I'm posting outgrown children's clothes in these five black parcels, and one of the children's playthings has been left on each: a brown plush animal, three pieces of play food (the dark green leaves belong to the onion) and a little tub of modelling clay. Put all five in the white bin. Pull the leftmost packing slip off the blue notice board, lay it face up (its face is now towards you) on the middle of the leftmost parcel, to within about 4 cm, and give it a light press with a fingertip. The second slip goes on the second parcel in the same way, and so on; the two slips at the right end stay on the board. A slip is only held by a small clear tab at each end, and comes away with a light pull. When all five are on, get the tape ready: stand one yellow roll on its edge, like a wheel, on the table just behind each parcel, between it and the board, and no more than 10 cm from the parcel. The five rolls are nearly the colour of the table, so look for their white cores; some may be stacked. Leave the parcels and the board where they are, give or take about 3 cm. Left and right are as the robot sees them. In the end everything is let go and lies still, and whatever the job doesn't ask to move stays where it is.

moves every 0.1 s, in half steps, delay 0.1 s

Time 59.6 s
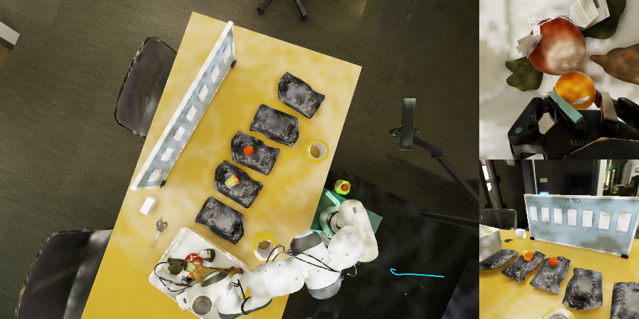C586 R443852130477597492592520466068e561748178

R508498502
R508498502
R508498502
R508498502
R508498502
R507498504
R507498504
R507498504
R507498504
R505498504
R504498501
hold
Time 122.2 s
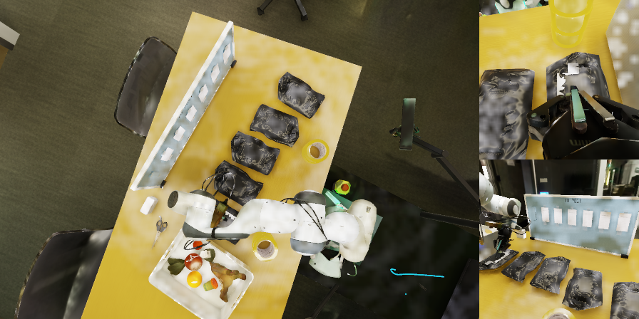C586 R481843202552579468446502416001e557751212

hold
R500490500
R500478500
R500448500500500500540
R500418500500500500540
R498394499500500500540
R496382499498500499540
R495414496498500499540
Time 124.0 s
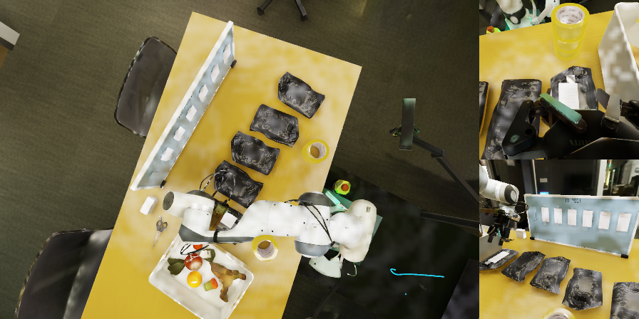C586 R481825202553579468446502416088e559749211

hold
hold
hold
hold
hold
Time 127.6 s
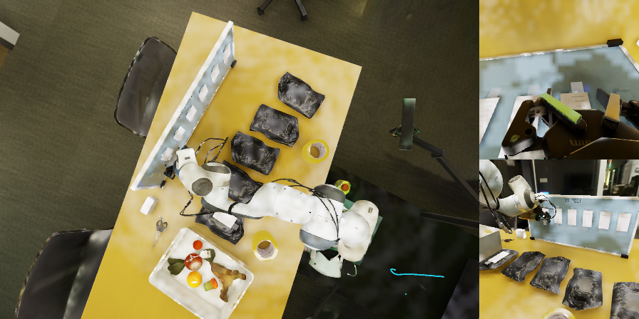C586 R423811275446576537442499418088e567743218

R494444505520482525500e525478499
R502456501515484519500e523480499
R507468498513488512500e520484498
R511480497510490507500e518486497
R513488498507494504500
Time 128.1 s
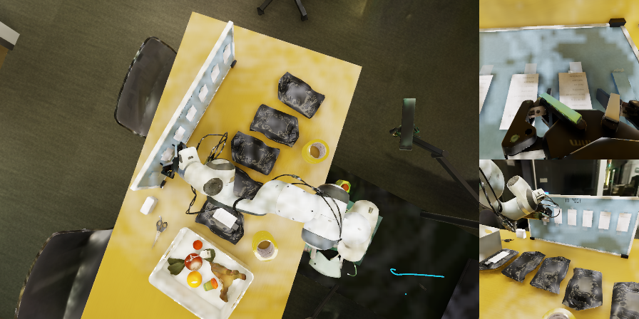C586 R420804276435566538448498414088e569742218

R513492498506494502500
R513492498506494502500
R513492498506494502500
R513494498506496500500
R511496499
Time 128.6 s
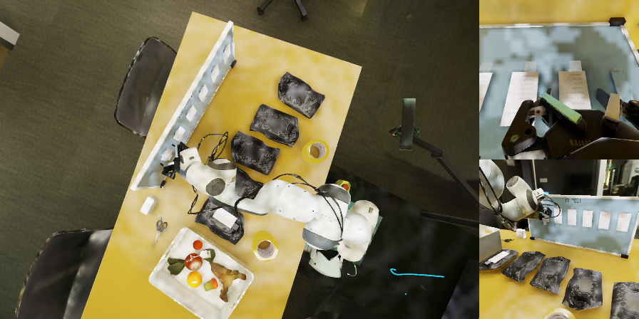C586 R421803276434565538450499413088e569741218

R506498500
hold
hold
hold
hold
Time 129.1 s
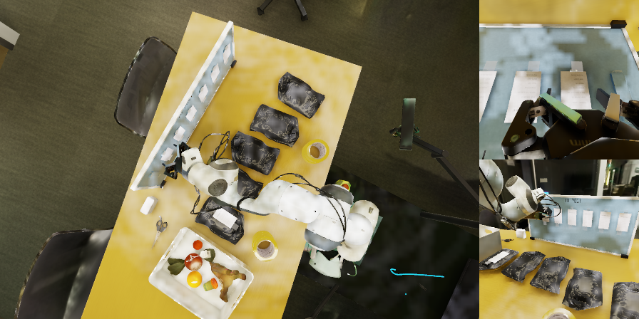C586 R422803276434565538451501413088e571740218

hold
R496500499
R496500499
R496500499
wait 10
R498500501500500500460
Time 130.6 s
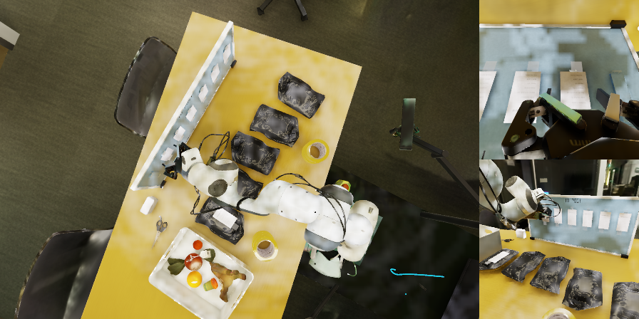C586 R422803275434565538450500413088e571740218

R498500501500500500460
R498500501500500500460
R498502501500500500460
R498502501500500500460
R498502501500500500460
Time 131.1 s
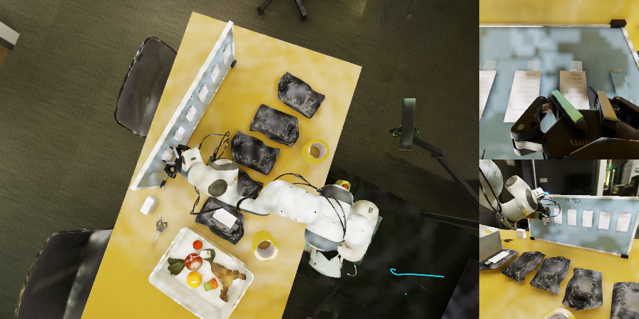C586 R422802275434564538450500413056e571740218

R498502501500500500460
R498502501500500500460
R498502501500500500460
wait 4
R505502497
R513502491
R520502489
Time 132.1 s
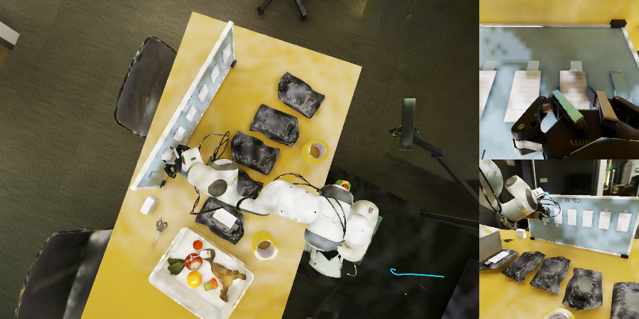C586 R422802275434564538450501413056e571740218

R525502487
R528502483
R533502481
R538502478
R543502475
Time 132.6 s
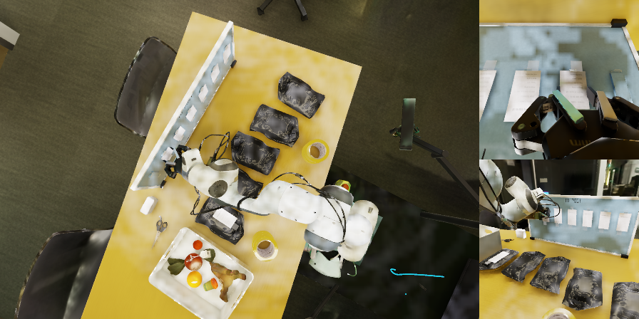C586 R422802275433564539450501413056e571740217

R541502477
R538502478
R535502481
R532500485
R529500486
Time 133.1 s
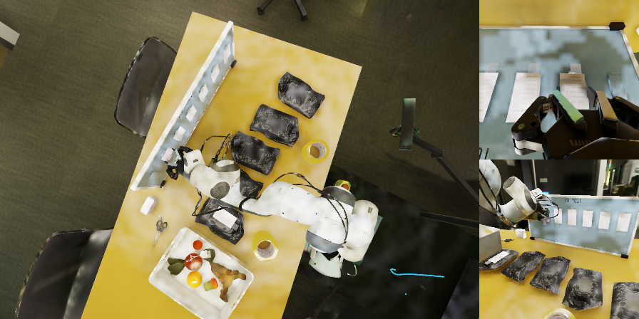C586 R424803274434564539450501413056e572738216

R529498486
R527500487
R522500490
R514502494
R507504498
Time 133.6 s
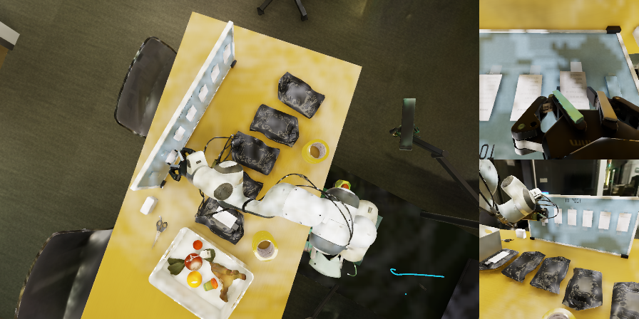C586 R427802272434564538450500413056e574736215

R500504500
R495504503
R495502503
R493500502
R493500502
R493500502
R493500502
R493500502
R493500502
R493500502
R493500502
R493502502
R495502503
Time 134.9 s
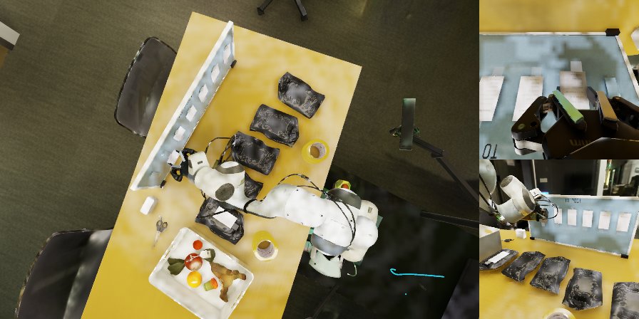C586 R428802272434564538450500413056e575736215

R496502501
hold
hold
hold
hold
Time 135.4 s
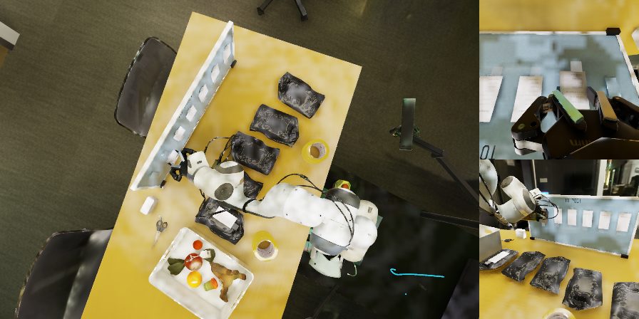C586 R427803272434564538450500413056e575736215

hold
R526512489491500487490
R550524480483502474490
R574536470475502459490
R591534461471500451490
R600530453470498449490
R603530450470496449490
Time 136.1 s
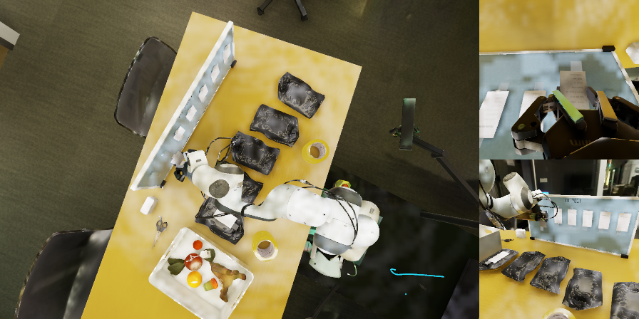C586 R436809269449580531447499415056e577735216

R602532447469496451490
R600534447467496450490
R600534447467494450490
R596532446465494452490
R595532443464494453490
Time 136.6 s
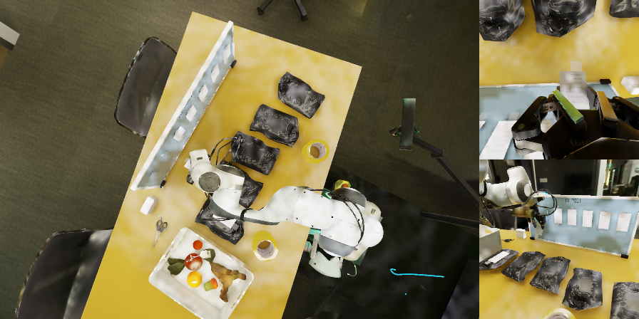C586 R452816263476596517446502416056e579733216

R591532442462494453490
R585534442462494453490
R580536443461494455490
R576536442460496454490
R576536442460496454490
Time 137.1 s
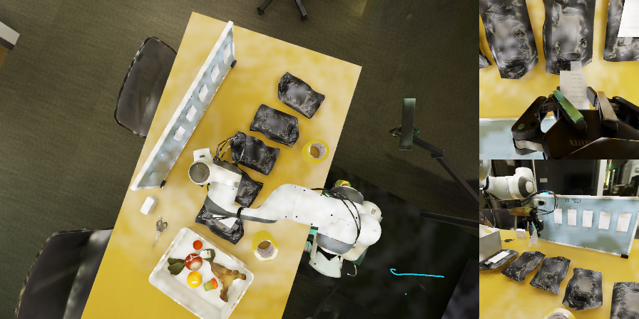C586 R469823257506600501445504417056e576736218

R576532442457496456490
R574530441457496456490
R574528441457496456490
R574526441457496457490
R566534443458498460490
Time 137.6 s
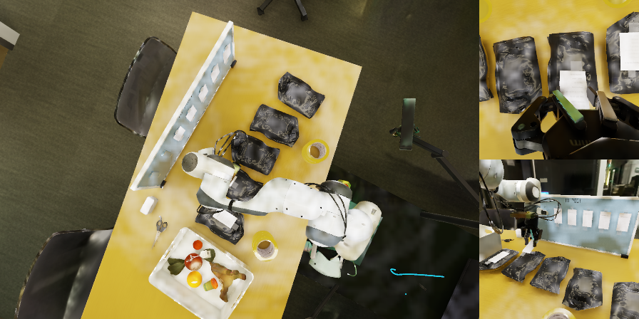C586 R485831250535592483445506417056e570742222

R556538446462498467490
R546538451464498472490
R531522459470498482490
R517516465476498491490
R507510469480498496490
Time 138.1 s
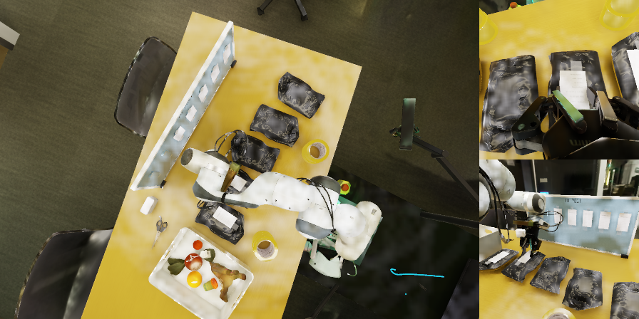C586 R493841247550582473445507417056e564749226

R505508470482498499490
R505508470481498500490
R502502471483498501490
R502496473482498503490
R500494473484498504490
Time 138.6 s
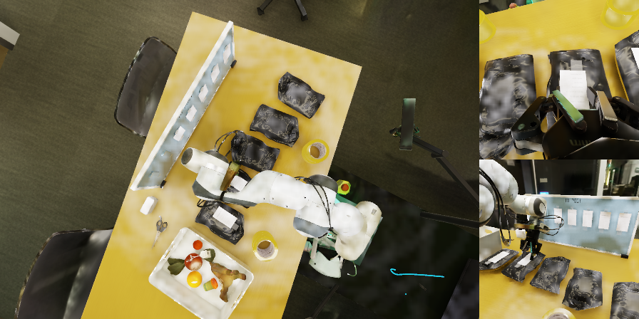C586 R494844246551581472445507417056e563751226

R500494473484498504520
R500494473484498504520
R500494473484498504520
R501494475487498502513
R505494485492498500505
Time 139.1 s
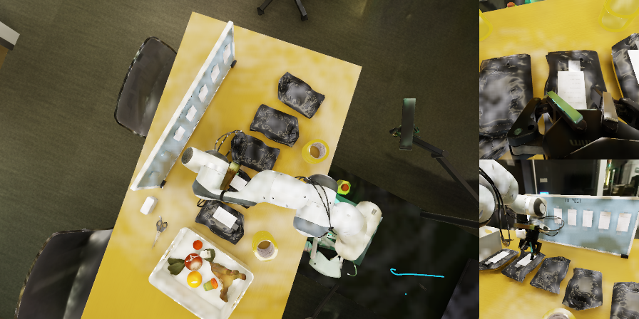C586 R493844244550581469445502416076e563751227

R507494492
R508494494
R507496498
R506496500
R504498499
